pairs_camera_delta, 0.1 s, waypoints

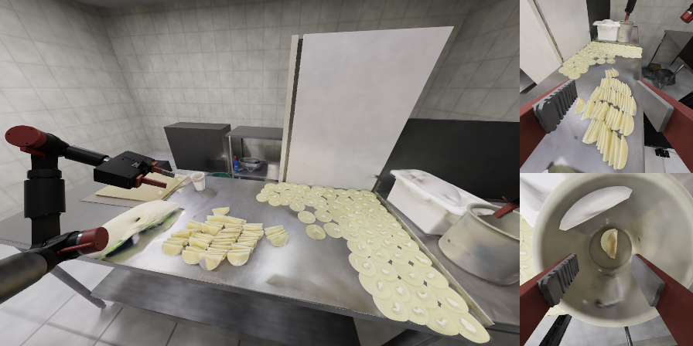R 820 141 468, 9 75 66, 92 20 -35, 56. L -328 22 512, 89 32 31, 12 49 -86, 60. Base. Camera 583, 0 -87 -50

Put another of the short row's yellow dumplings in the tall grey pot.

R: position x=-29 y=-9 z=-6 rotation rx=+0.9 ry=-3.3 rz=-3.9 grip=+1 | L: position x=+0 y=-1 z=+0 rotation rx=-0.1 ry=-0.2 rz=-0.2 grip=-1 | base forward=+0 left=+0 turn_left=-0.1
